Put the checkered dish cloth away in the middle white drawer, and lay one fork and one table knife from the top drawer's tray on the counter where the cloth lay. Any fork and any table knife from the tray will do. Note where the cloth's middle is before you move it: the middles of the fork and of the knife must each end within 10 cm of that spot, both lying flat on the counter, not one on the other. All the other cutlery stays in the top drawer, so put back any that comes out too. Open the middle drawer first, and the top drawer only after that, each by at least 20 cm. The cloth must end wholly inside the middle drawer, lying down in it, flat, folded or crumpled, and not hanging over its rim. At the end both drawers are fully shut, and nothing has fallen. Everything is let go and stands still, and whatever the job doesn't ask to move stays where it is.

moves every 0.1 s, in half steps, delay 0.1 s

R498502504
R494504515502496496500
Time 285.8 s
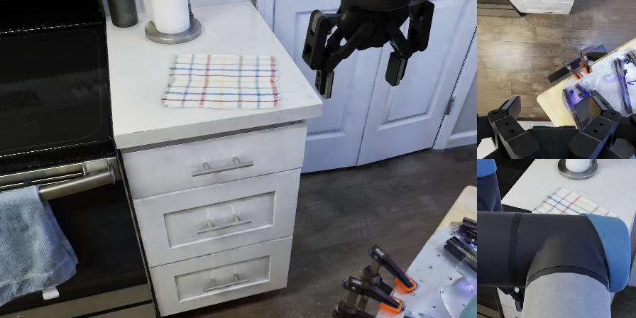C542 R535577366502600500596498527085

R486512535503492494500
R476518554505488488500
R466530573507486487500
R457538586510482483500
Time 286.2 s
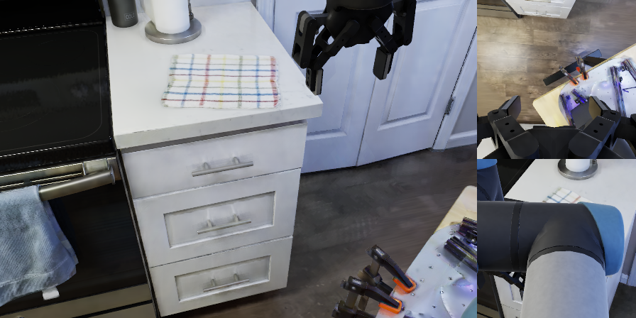C542 R533580373506600503595493531085

R447552599510478481500
R436564606512474477500
R426580613515472475500
R418596614515470473500
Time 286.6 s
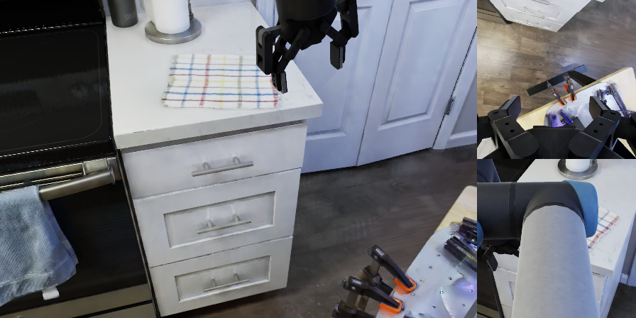C542 R523589392518598512588479543085

R410612611515470471500
R402630604515468469500
R399646596518468468500
R399664584518466468500
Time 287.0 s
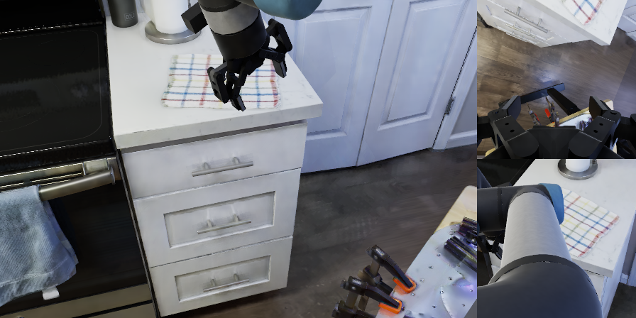C542 R507609412531592526573460555085

R402678568520466468500
R408690551520466466500
R416696531520466466500
R428702514520466466500
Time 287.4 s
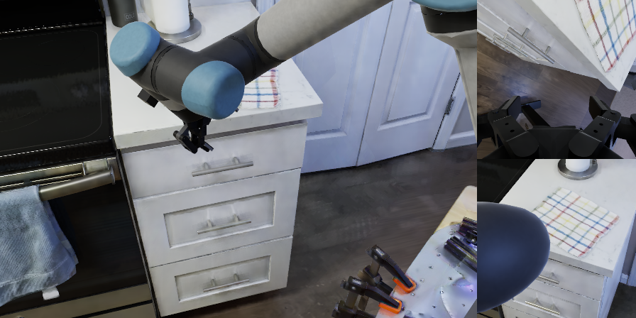C542 R490641425541580544551440561085

R442702496520468468500
R460700482520470468500
R475692467519472470500
R491684457517474470500
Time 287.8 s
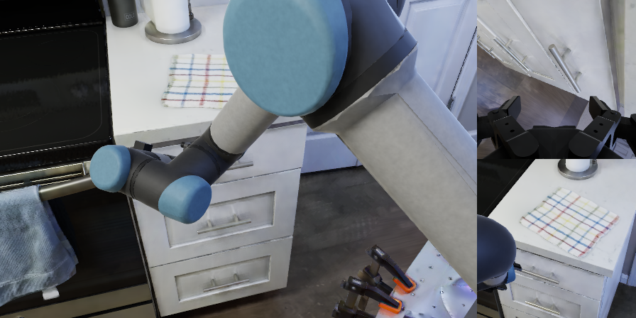C542 R480676425545564562526424560085

R502670448517476472500
R514656443517478474500
R524638442514480477500
R530618443514482479500
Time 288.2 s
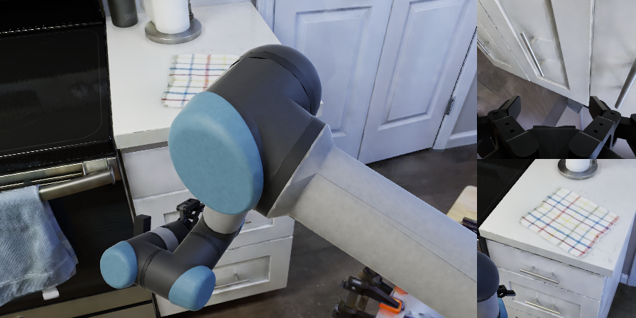C542 R480706417545549575504415553085

R532598449512484483500
R529578455509488487500
R524556466505492490500
R514534477503494492500
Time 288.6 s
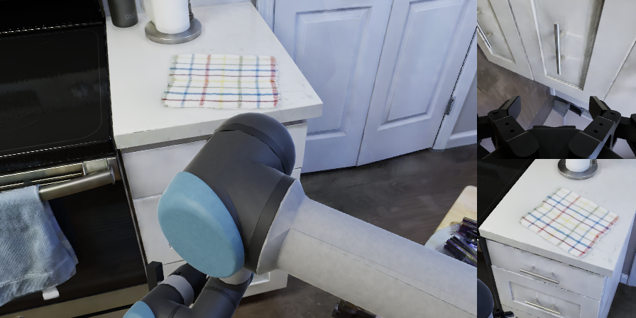C542 R486722409542540581492412547085

R507516489
R503506492
R501502494
R501502494
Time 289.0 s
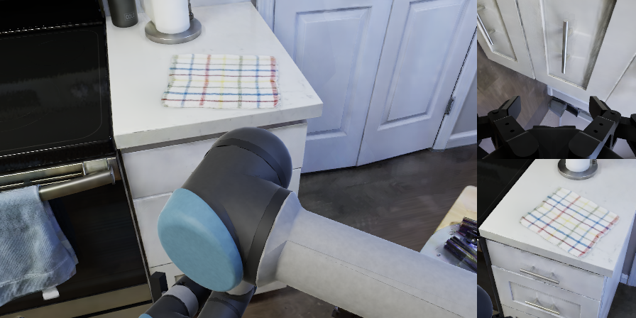C542 R487725407542538583489412546085

R500502496
R500502496
R500502496
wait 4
R497508514
R488526553
R481550603498502502500
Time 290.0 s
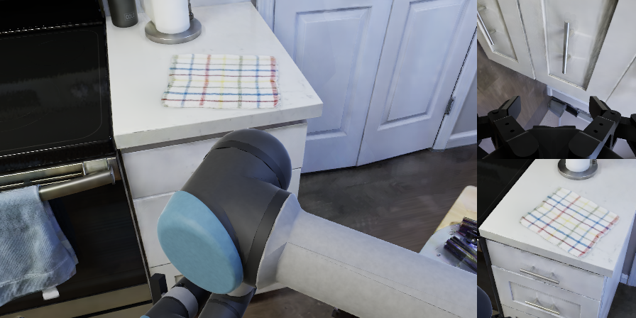C542 R486726408541538583488412546085

R487564643
R500562655
R513550638502502498500
R518532598
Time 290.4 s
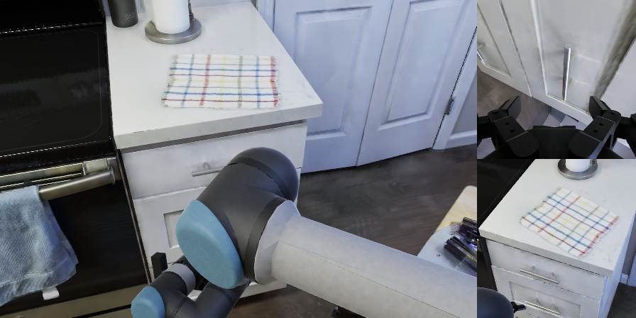C542 R484737431542539582489412547085

R515514550
R508502519
R505500507
R503498508
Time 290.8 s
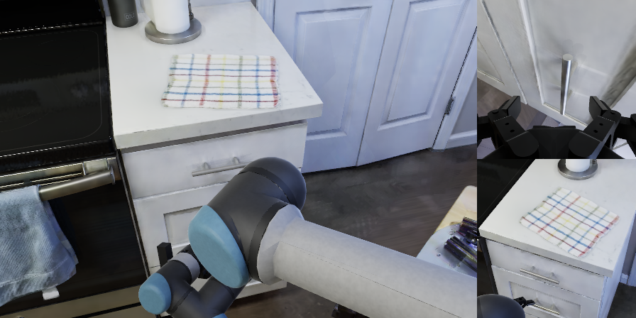C542 R485740439542538583488412546085

R505498509
R503498508
R503498506
R502498504
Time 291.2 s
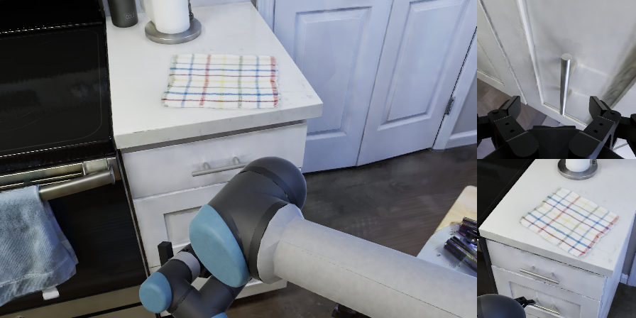C542 R486740439542538582489412546085

hold
hold
hold
hold
R498498500500500500460
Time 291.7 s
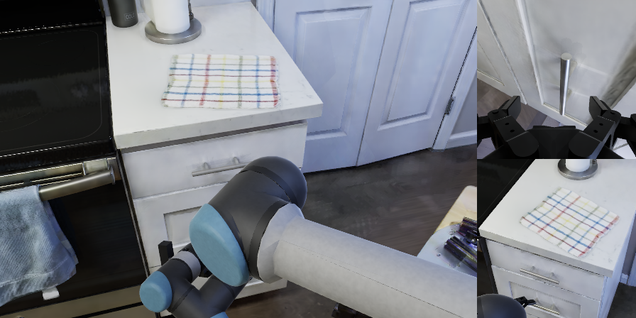C542 R486740440542538582489412546085

R498498500500500500460
R500500500500500500460
R500500500500500500469
R500500500500500500483
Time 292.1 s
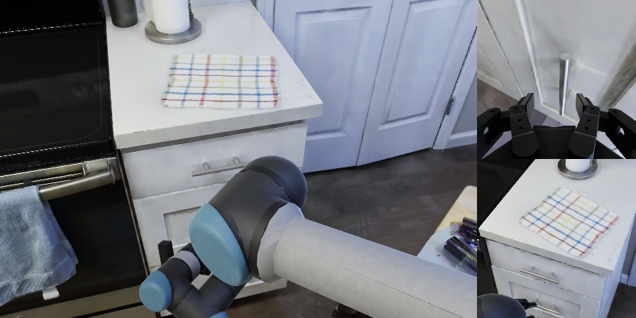C542 R486739440542538582489412546047

R500500500500500500494
hold
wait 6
R503500510502500500490
R508500523502498500490
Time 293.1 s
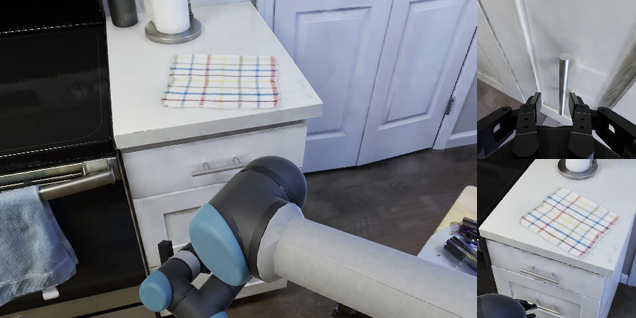C542 R486739440542538582489412546035

R511500531500498500492
R513500532
R510502521
R508504517
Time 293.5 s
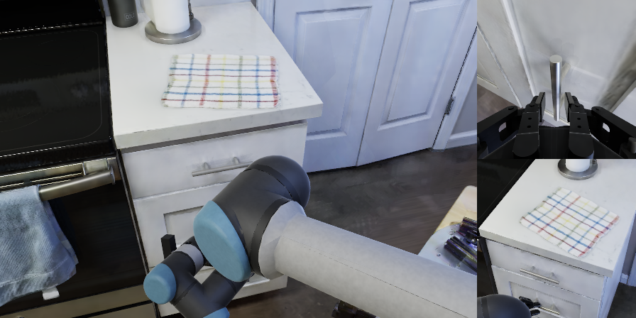C542 R487739445542537583489412546026

R509506513
R507506509500500500491
R506506503500500500491
R504506498500500500492
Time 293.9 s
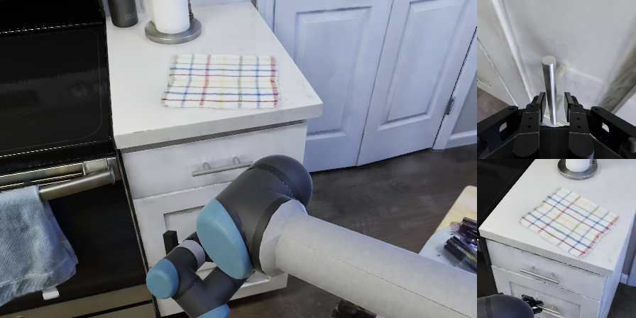C542 R488739447541537583489412546021

R502504500
hold
hold
hold
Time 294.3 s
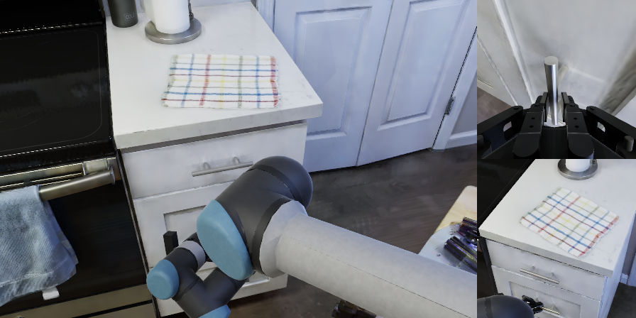C542 R488739447541537583489412545017

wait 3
R502500500500500500493
R502500500500500500493
R500500500500500500494
R496500498
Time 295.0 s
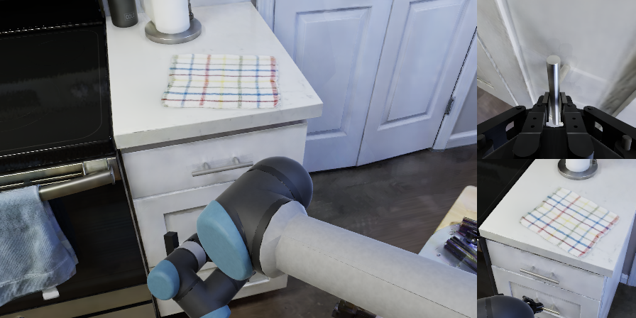C542 R488740447542537583489412546012

R496500498
R496500498
R496500498
R496500498
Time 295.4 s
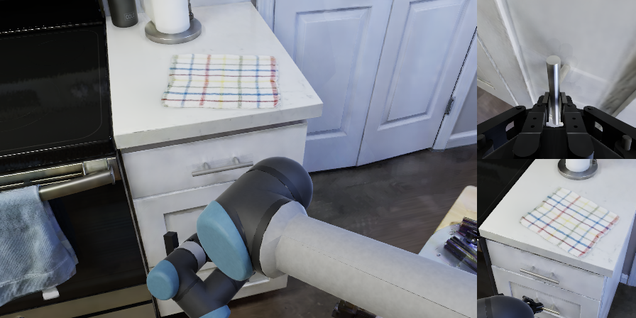C542 R488740447542537583489412545012

R496500498
R496500498
R499500486500500500488
R501500474500500500488
R504500464500500500488
R504500462
R504500462
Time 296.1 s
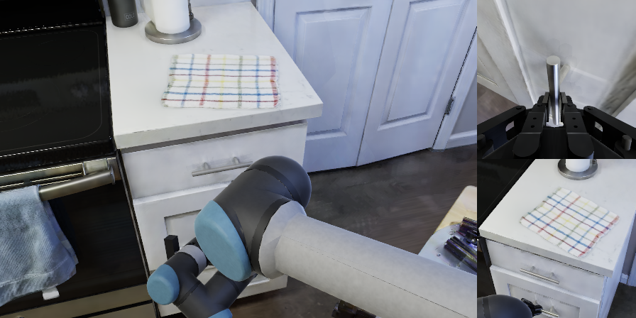C542 R489740444542537583489412545012

R504500462
R504500462
R504500464
R504500464
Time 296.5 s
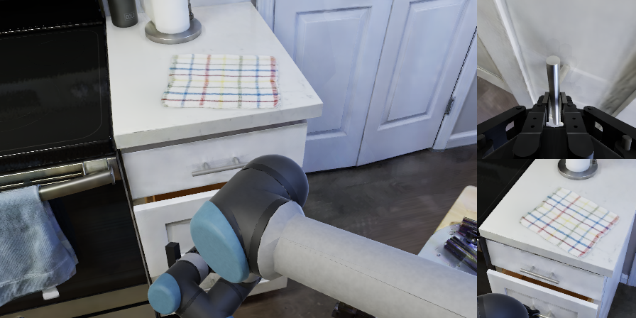C542 R490740438542537583489412545012

R504500464
R504500462
R504500460
R504500460
